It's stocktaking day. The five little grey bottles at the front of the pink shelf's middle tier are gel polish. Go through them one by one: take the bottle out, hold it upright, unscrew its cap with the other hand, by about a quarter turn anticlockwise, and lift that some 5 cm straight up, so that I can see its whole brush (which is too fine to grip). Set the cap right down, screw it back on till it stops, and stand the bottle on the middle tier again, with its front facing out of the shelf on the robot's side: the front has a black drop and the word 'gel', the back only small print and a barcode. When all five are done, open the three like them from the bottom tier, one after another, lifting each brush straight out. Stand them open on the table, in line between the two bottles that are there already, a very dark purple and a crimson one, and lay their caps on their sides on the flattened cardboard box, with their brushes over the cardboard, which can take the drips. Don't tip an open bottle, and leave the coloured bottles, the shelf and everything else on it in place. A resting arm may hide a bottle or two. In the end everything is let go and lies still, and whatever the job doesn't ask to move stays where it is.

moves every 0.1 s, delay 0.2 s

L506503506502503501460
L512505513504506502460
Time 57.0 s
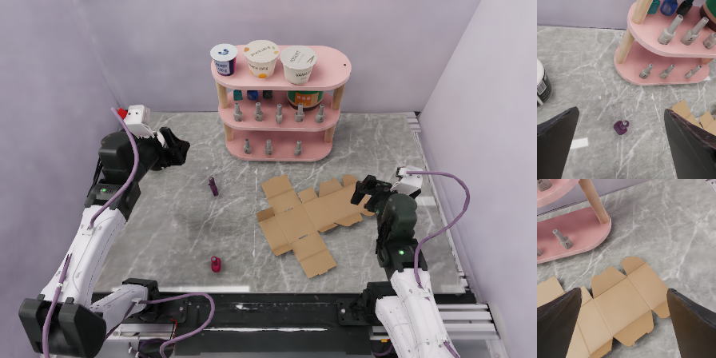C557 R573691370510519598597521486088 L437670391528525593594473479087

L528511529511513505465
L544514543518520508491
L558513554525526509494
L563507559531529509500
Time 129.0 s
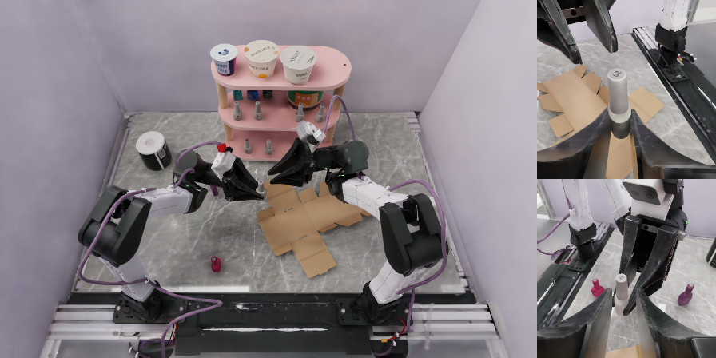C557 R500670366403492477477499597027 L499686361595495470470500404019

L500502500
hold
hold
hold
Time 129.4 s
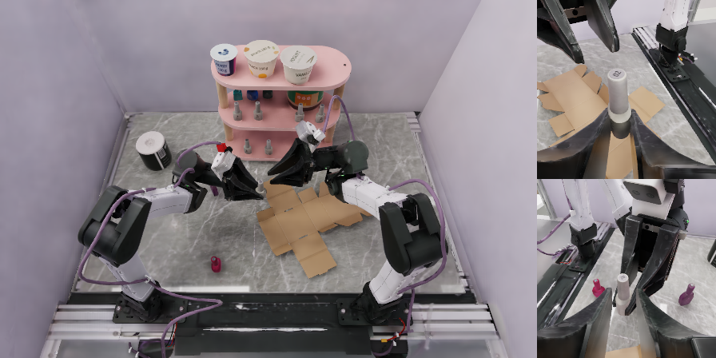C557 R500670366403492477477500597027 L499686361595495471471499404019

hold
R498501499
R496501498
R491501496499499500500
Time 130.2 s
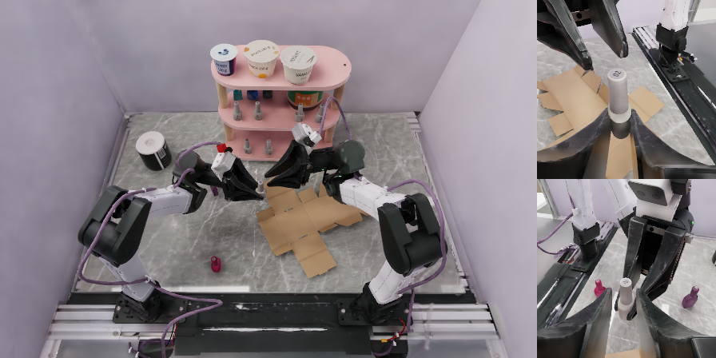C557 R498671364404492474474501596027 L499687361596495471471499404019

R489504500504502496500
R494504500504503496500
R498505500503503496500
R499504500502503497500
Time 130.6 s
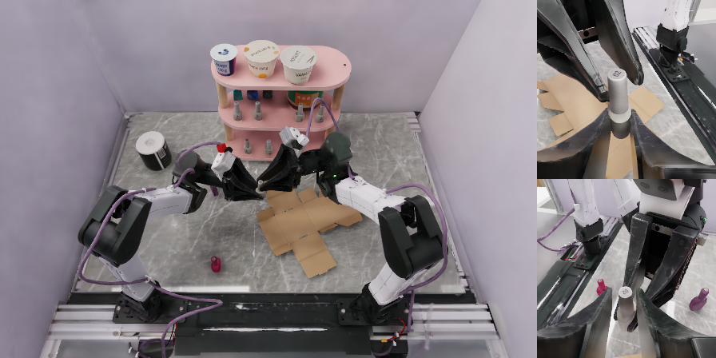C557 R493674363404496471471502596027 L499687361596495471471499404019

R500501500502502498500
R500497499503502499500
R500493498504501500500
R500492497504501501500
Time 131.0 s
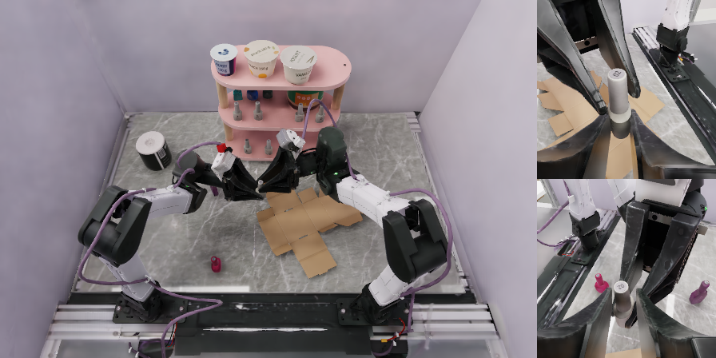C557 R493677364404499473473504596027 L499687361596495471471499404019

R501491497504501501500
R501491497503501501500
R501494497
R500497499
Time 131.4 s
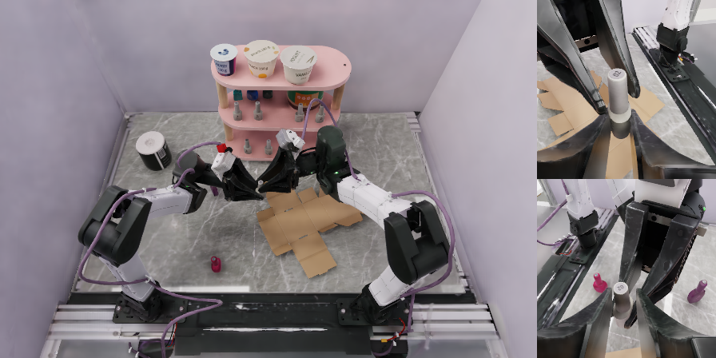C557 R493676364404500474474502596027 L499687361596495471471499404019

hold
R499502501
hold
hold
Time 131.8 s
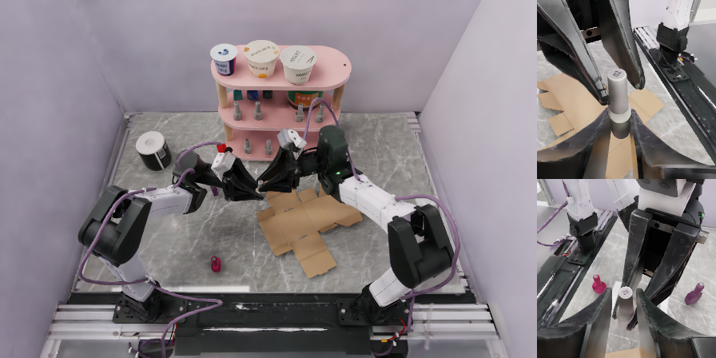C557 R493675363403500474474500597027 L499687361596495471471499404019

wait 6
R500501501500500500474
R500501501500500500474
R500500501500500500484
R500500501500499500489
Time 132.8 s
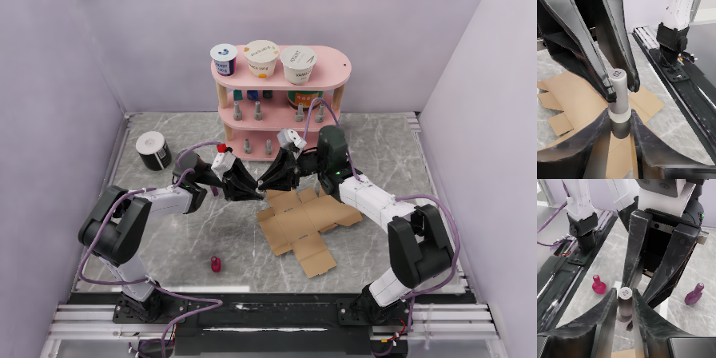C557 R493675363403500474474500597015 L499687361596495471471499404019

R500500501500499500489 L500499500500500500532
R500500501500499500489 L500499499500500500531
L500499499500500501529
hold
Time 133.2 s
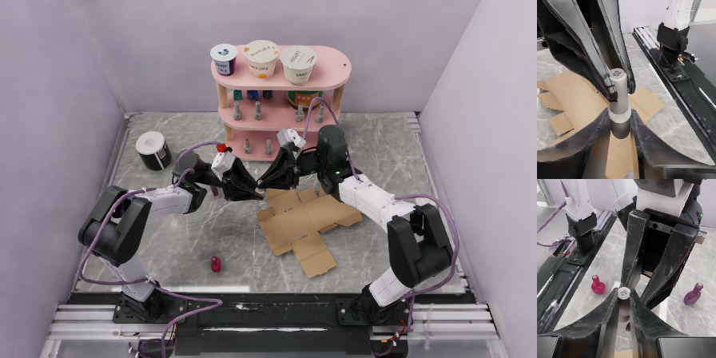C557 R493675363403500474474500597013 L499687361596495471471499404034

R501499500500505500490 L500499500500495501500
R501499500500510500490 L500497501502490500500
R501499500500519500490 L500496501502480499500
R501500498500527500490 L500498501502474500500
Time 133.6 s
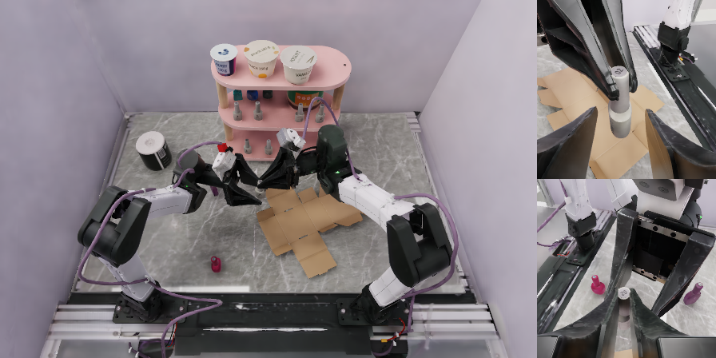C557 R492675364403500475475500597013 L498688362596495473473497404050

R502500497500532500490 L502501503501469500500
R503499501500536500490 L503501506502466501500
R504502507499538500490 L502503509501464501500
R505507511497540500490 L500504511501462502500
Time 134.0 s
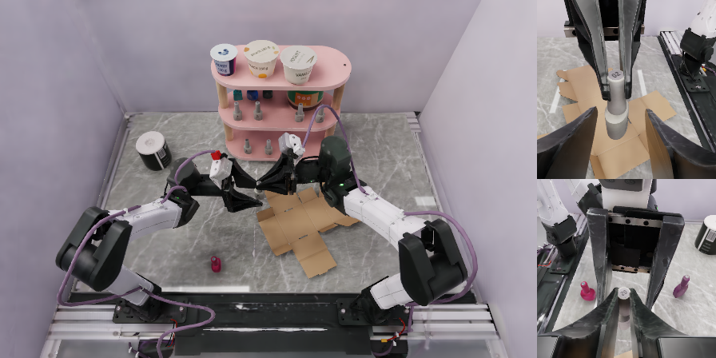C557 R492673362400500496496498600013 L498686361600495496496498400050

R507509513496541500490 L499504512501462502500
R509510514497541500490 L498503512501462502500
R512509514497537500490 L496503512501467501500
R514507515498532500490 L494502512501471501500
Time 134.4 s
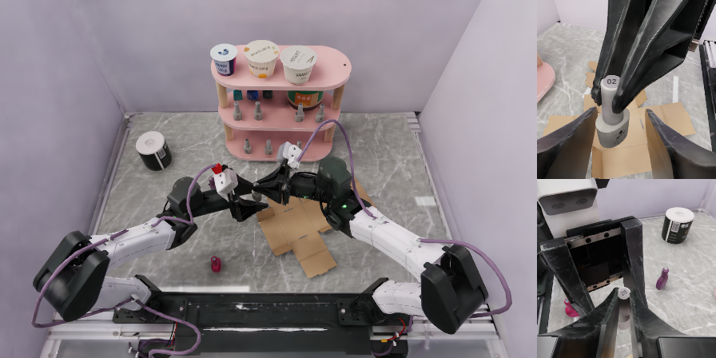C557 R491673361404500526526497596013 L499687360596496528528498404050

R515506514499524500490 L492501512502480501500
R514506512499516500490 L493498510502487501500
R512505507500510501490 L495497506503493500500
R510504503500506501490 L498496501503497500500
